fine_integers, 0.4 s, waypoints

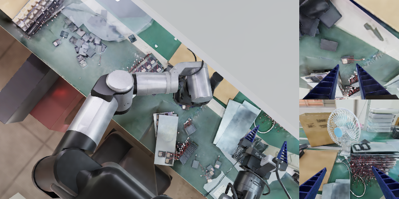R 442 -221 240, 96 14 -25, 15 -99 2, 103. L 351 42 30, -19 -14 -97, 55 -83 1, 40. Camera 264 170 1228, 1 0 -100, 64 -77 0
44193,-22147,23958,-24224,-2080,-18699,10340,35116,4151,3041,29118,8725,-3496,3963

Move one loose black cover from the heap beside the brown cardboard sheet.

44193,-22147,23958,-24224,-2080,-18699,10340,35759,6273,5897,30169,2111,-2712,3270
